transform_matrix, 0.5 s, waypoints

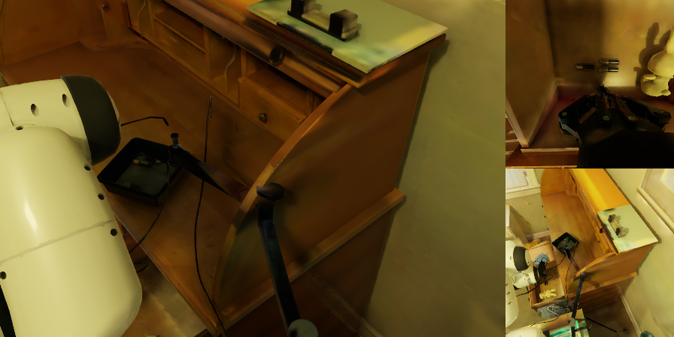R 471 -12 49, -2 3 -100, -100 -5 1, 9. Camera -191 6 1026, 58 -45 -68, -61 -79 -1
matrix: 0.047 -0.999 -0.016 0.471 -0.998 -0.048 0.034 -0.012 -0.034 0.014 -0.999 0.049; gripper: 0.009

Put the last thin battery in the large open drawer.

matrix: 0.025 -1.000 -0.003 0.480 -1.000 -0.025 0.005 -0.022 -0.005 0.003 -1.000 0.043; gripper: 0.000
